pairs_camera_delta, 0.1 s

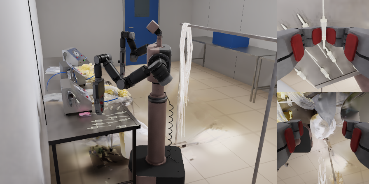R -161 -156 2520, -4 93 36, 7 -35 93, 106. L -286 167 1878, -1 94 35, 21 -34 92, 10. Base. Camera 841, 0 -94 -34

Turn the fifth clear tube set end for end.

R: position x=+0 y=+0 z=+0 rotation rx=+0.0 ry=+0.0 rz=+0.0 grip=-1 | L: position x=+2 y=-3 z=+19 rotation rx=-0.2 ry=-20.5 rz=-8.0 grip=-1
